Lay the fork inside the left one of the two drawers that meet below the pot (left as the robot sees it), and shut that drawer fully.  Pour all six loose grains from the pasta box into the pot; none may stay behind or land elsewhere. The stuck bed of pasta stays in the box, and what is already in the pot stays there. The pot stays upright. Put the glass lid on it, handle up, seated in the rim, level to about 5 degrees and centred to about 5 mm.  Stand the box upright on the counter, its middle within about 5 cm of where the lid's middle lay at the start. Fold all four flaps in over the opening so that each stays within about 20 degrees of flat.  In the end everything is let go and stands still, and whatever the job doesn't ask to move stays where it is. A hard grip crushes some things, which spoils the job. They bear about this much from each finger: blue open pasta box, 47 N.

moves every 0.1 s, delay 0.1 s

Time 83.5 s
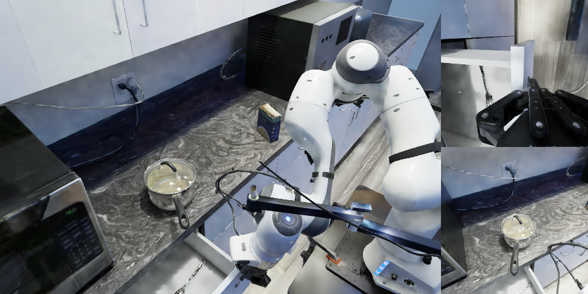C538 R513716366477596518572529437000e584584435

R469499531513501511500
R462497540514501512500
R455495547516502514500
R450494552517502515500
R447494556518503516500
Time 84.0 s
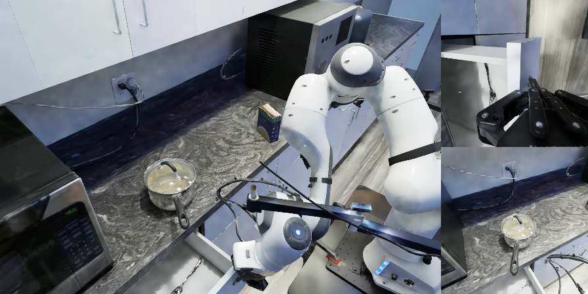C538 R509718369466591524569542441000e580585432

R445493557518503516500
R446493557518504516500
R447493556518504516500
R448493555518504516500
R449493553517504516500
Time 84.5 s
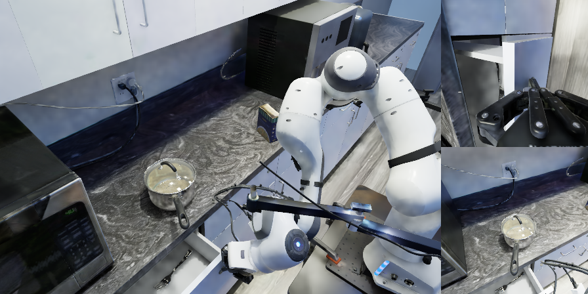C538 R497719379452580536561560448000e576586429

R451493552517504515500
R452494552516504515500
R452494551516504515500
R452495551516505515500
R453495551515505515500
